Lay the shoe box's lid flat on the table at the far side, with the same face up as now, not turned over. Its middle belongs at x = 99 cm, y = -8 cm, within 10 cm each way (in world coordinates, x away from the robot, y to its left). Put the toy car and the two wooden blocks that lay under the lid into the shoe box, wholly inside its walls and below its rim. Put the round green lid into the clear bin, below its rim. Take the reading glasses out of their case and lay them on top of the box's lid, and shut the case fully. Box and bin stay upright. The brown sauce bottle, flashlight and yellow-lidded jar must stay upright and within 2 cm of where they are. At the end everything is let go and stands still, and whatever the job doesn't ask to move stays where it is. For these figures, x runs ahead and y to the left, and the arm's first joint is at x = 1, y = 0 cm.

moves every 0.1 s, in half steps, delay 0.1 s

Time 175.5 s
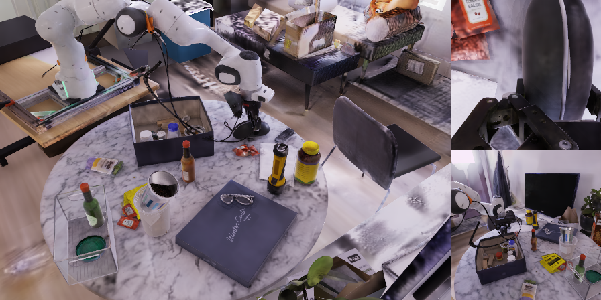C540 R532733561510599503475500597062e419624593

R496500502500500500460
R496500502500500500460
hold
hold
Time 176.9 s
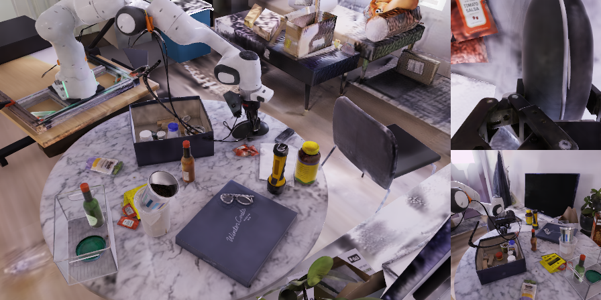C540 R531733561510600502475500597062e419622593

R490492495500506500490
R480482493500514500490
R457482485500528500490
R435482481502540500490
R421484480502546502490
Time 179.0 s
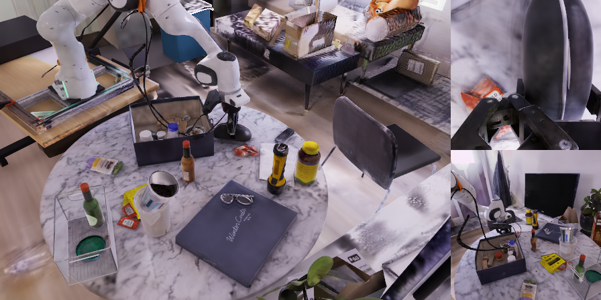C540 R511733554510599497519501598071e415603597

R500500502502504500512
hold
hold
hold
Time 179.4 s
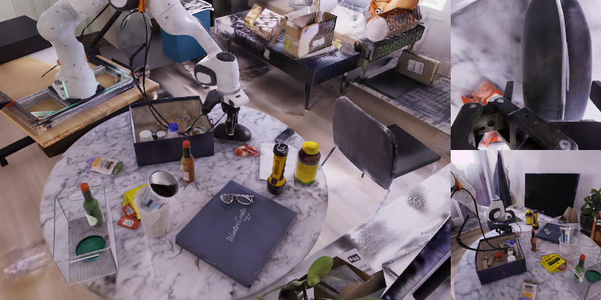C540 R511733554510599497521500598083e415603598

hold
hold
hold
hold
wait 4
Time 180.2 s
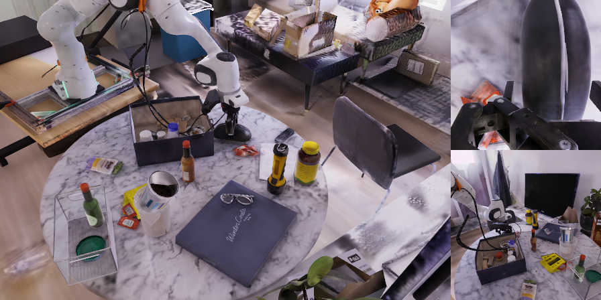C540 R511733555510599498521500598083e415603598

hold
hold
R502478498
R500454498
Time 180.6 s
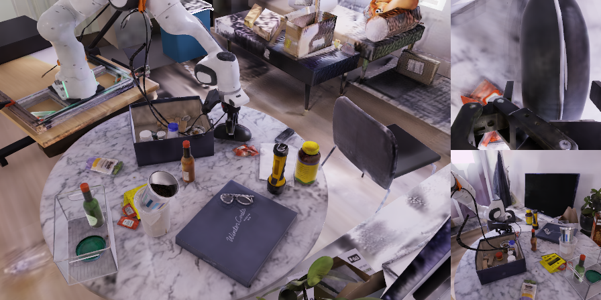C540 R511732555510599498521500598083e415602598

R500430500
R496412502
R492398503
R486390505
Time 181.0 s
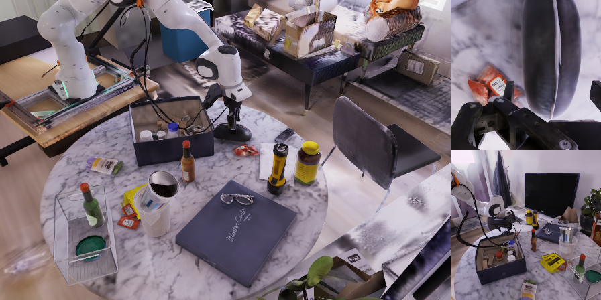C540 R514722554511599498521499598083e413598598

R480396505
R476402504
R474436502
R474468502
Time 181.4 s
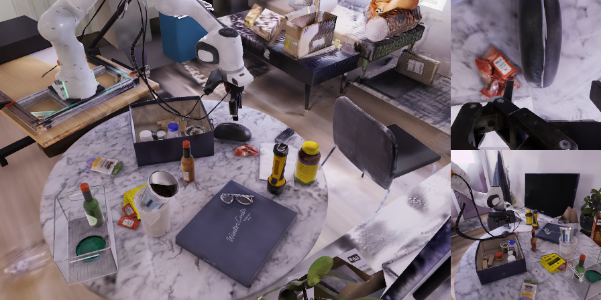C540 R514706554512599500521498598083e410591599

R474492500
R476504498496498504500
R480506499496498504500
R486500499
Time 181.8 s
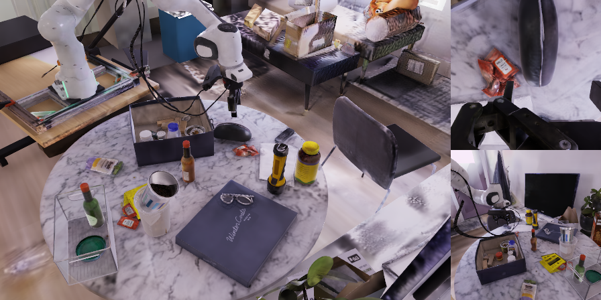C540 R512706554510600499521499598083e408588600

R494496500
R500494500
R504494500
R504498500
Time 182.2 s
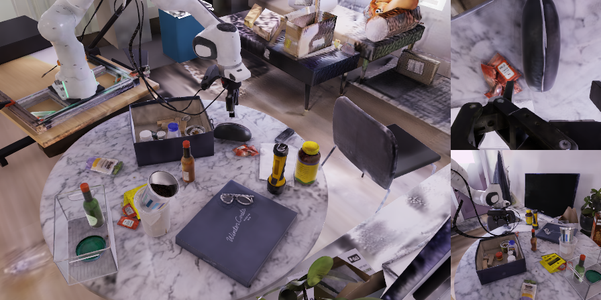C540 R511705554509600498520500598083e408587600

R504502500
R504504502
R504504502
hold
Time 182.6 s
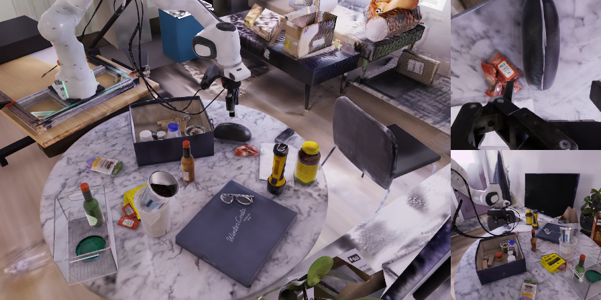C540 R511705555510600498520500598083e408587600

hold
R502502496
R502502496
R502502496
R502502496
R502502496
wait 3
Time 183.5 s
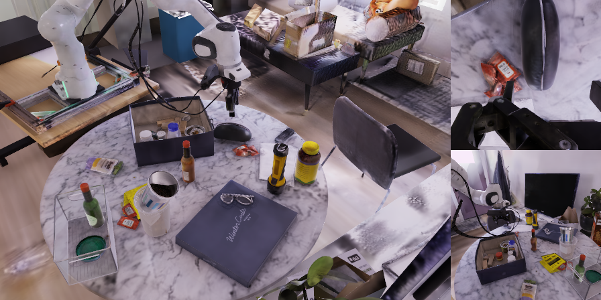C540 R511705554510599498521500598083e408587600

hold
hold
hold
hold
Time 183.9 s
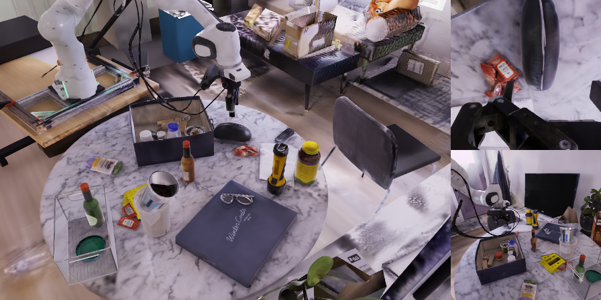C540 R511705555510600498521500598083e408587600

hold
hold
hold
hold
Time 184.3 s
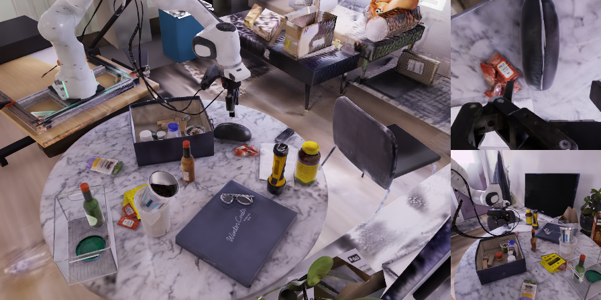C540 R511705555510600498521500598083e408587600

done
